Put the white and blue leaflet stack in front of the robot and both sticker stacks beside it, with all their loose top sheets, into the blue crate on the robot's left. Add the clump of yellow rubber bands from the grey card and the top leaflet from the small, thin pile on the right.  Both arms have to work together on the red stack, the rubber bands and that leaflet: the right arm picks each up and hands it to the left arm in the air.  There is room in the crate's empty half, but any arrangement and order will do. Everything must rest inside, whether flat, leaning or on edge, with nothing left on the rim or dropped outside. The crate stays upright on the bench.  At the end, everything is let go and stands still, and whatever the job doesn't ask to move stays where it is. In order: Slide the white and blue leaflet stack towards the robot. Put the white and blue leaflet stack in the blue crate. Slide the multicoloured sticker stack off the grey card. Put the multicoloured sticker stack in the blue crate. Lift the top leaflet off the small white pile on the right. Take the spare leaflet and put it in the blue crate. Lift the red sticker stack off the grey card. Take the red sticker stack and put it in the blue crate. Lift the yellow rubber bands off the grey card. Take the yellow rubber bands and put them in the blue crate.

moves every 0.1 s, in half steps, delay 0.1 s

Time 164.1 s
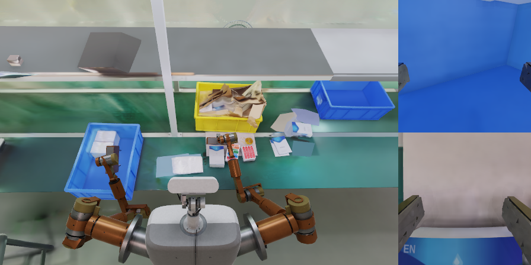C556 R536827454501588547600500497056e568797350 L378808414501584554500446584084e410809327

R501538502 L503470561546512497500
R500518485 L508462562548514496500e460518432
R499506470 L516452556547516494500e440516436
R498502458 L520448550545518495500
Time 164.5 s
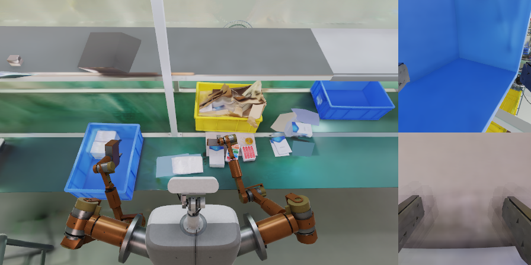C556 R537833454501588548600500497056e571799348 L380799430511555583506416554084e402813314

R496500441492500501500e510516477 L534436542542520492500
R494500431486502502500e510512483 L545424536541522490500e447504476
R492500428485500500500 L558418522537526489500e432502480
R493498429487500501500 L566416508530528490500
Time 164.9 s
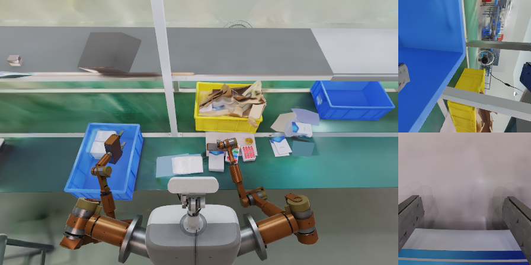C556 R536833443501591542600500496056e571801344 L388785437527529592507404528084e395815308

R490500428486498502500 L588424495524532490500
R489498431485496500500 L600436486519534493500
R490498428485496500500e510508487 L610460473512536493500e461496499
R489498429486496502500e514510488 L616482462507536495500e464498491
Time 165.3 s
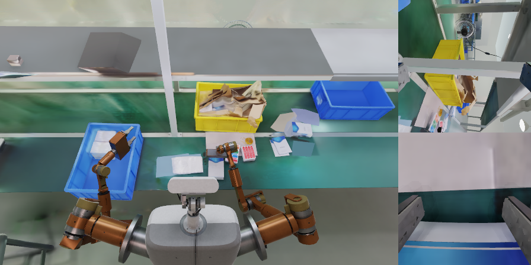C556 R533832425500595531600500499056e570803339 L411768435553509584504400508084e387814308

R490500428485496500500 L616508451502534499500
R491498430487494499500 L615522447500532500500
R490498428487490499500 L616532440496530501500
R491498430489490500500e515510483 L613536437497528503500
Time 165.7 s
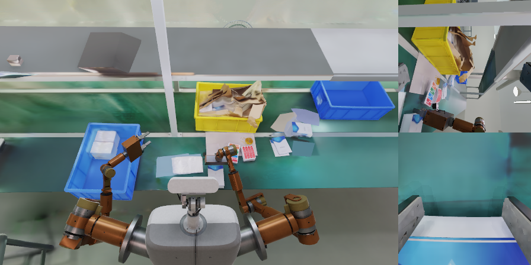C556 R532832411499598521600500503056e571805335 L436772424572510569507400507084e384814305

R492500432494492500500e524514479 L612538429497528503500e496500469
R494500438498492501500 L608536426495526504500e492498469
R497500456500492500500 L604536421497524503486
R500502472 L605534419499522503486
